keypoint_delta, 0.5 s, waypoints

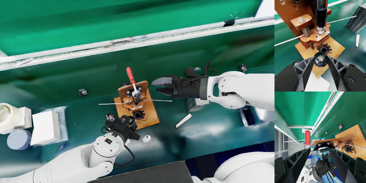R 73 627 251, -89 40 21, 39 92 -8, 55. L -33 797 164, 28 77 58, 91 -1 -42, 42. Camera 888, 0 93 36, 100 0 0

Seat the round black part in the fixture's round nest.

R500500500498496500502504499 L553522533457512513470510483
